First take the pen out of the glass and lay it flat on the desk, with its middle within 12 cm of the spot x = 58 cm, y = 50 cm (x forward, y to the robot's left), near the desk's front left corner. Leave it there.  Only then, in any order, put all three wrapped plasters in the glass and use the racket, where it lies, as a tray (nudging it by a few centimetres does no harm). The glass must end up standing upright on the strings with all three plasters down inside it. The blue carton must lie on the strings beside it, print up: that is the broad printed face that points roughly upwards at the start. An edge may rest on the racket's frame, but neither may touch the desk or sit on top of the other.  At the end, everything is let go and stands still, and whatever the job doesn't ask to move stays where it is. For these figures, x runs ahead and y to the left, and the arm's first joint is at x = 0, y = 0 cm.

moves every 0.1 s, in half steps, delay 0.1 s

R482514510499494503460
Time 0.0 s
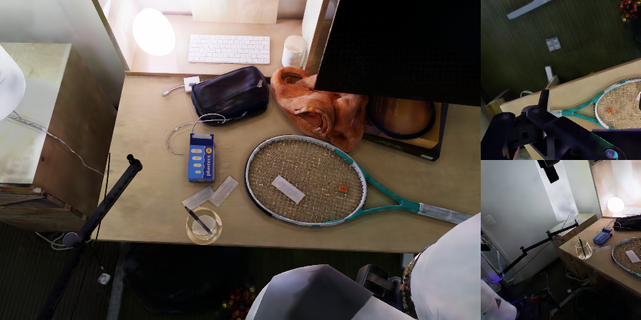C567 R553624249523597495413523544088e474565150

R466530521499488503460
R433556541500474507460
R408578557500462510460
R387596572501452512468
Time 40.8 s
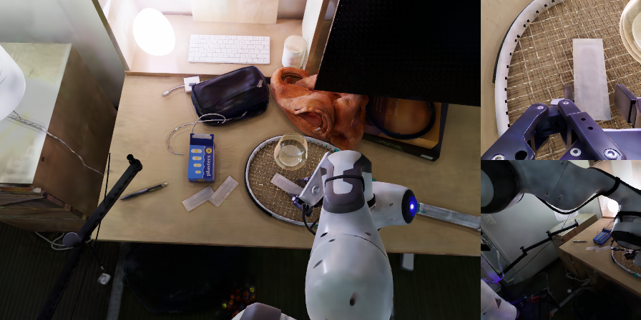C567 R535738329446576536555499583046e517613230

R498508497
R498508497
R498508497
R498508497
R498506497
R498502497494500502500
R498502497494500502500
R498502497494500502500
R497502495494500502500
R497502495494502502500
R498502494494502502500
R498502494494502502500
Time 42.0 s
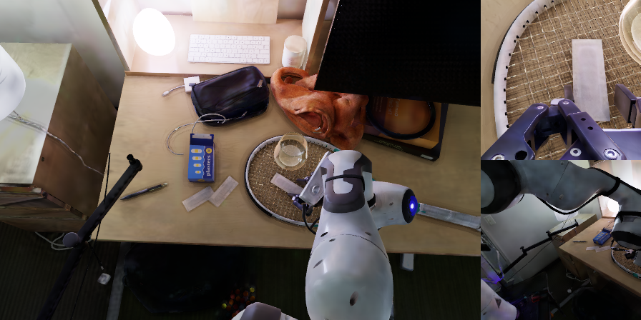C567 R535738329446576536556500583046e517613230

R498502494494500502500
R498502494
R498502494
R498502494
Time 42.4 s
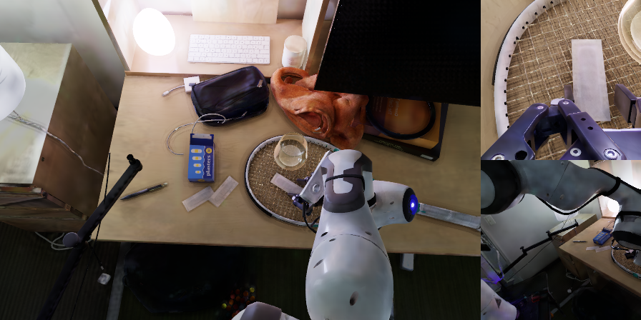C567 R535738329446576535556501583046e517613230

R498502494
R498504494
R499504496
R498502497499500498460
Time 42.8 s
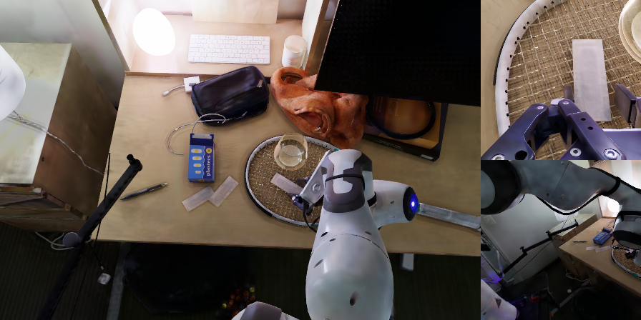C567 R535738329445576535556502583046e517613230

R498502497499500498460
R497504495499500498460
R495504496500500500467
R495504496500500500467
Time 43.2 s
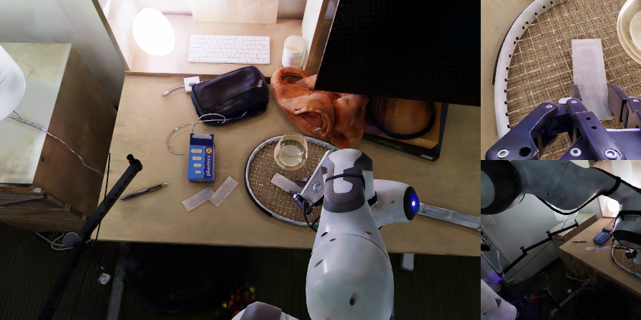C567 R536738329446576535556502583034e517613230

R495504496500500500467
R497484495
R497464495
R494450492503490491490
R490436490506482481490
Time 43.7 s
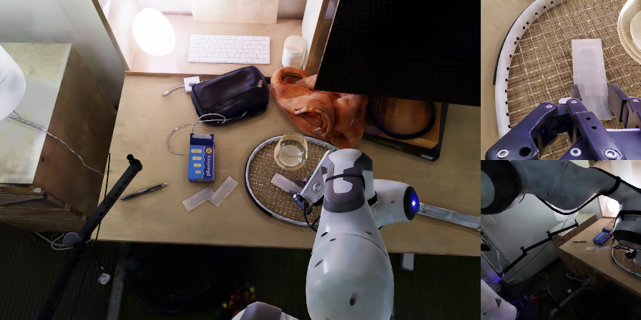C567 R536738329446577534555502583034e516613230

R482404488512464465490
R474380486518446452490
R476354497518434442490
R477336506518428434490
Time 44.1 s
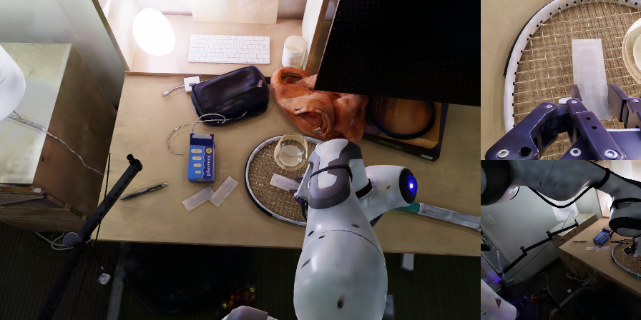C567 R534730329452584527539493592034e512606229

R493332532516428431490
R506334554515428429490
R522358582513432431490
R536380606513434431490
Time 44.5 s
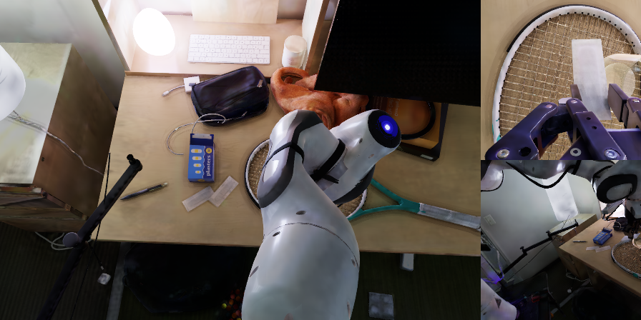C567 R534705336480597516494482598034e500596227

R542422614510436433490
R544456618509438436490
R536496606506442441490
R528522595503444444490
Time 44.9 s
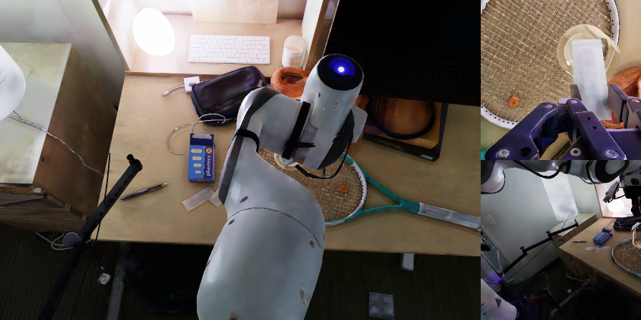C567 R539696349508598516462489592034e493599230

R512540567501452456490
R499544544501460466490
R485546520504472481490
R479544505505480489490
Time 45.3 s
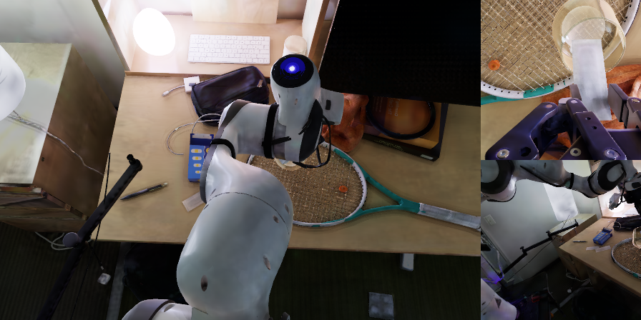C567 R539705356525595516445500583034e489606235

R476540492505486497490
R475536485504490499490
R477524487504492499490
R479514490506492501490
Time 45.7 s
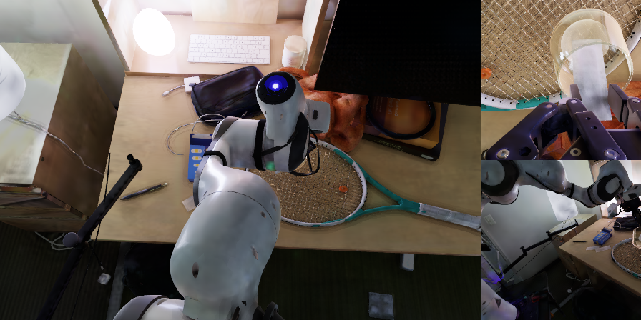C567 R536714354526595517442502581034e487608237

R484500494506494501490
R489492498506494501490
R493484500506496501490
R494482502506496501490
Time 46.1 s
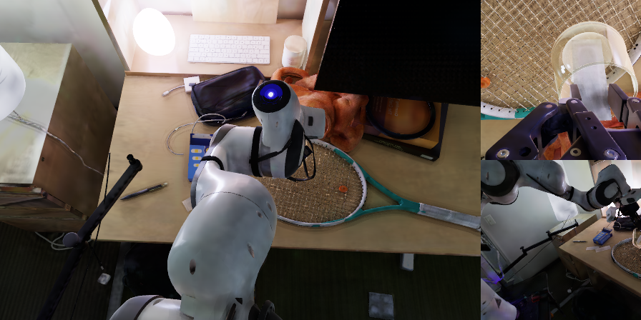C567 R535716353526595517441502581034e486608237

R494482502506496501490
R494482502506496501490
R493482500506496501490
R493484497
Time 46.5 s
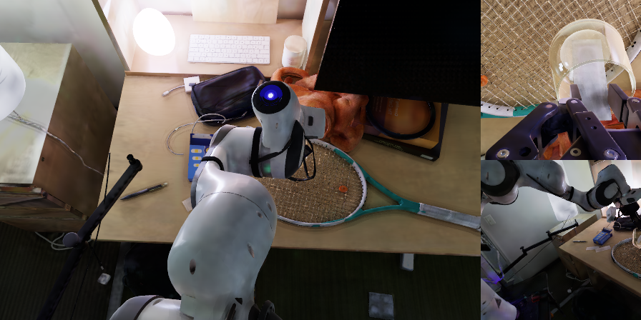C567 R535716354526595519441500581034e486608237

R494488495
R495492493
R498498497
hold
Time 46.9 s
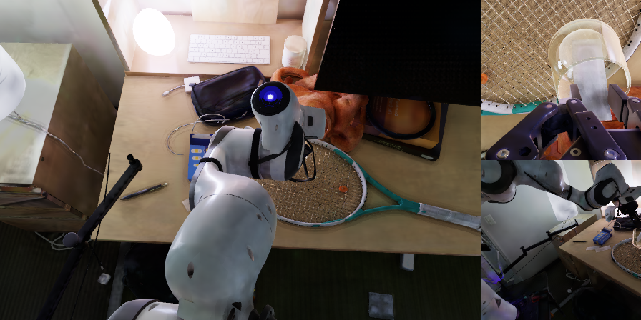C567 R534714353526595520440499580034e486606236

R498504501
R498504504
R498502504
R499502506
R499502506
R499502506
R499502506
R499502506
R499502506
R499502506
R501502504
R501502504
R502502503
R502502503
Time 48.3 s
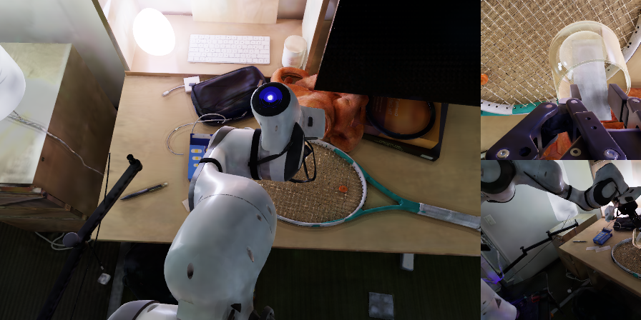C567 R534714353525595520440499580034e486606236

R502502503
R501504502
R503502501
hold
hold
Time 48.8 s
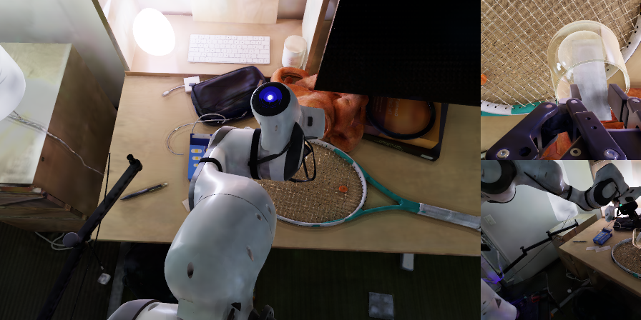C567 R534714353525595520440499580034e486606236

hold
hold
hold
hold
R499500498498500501514
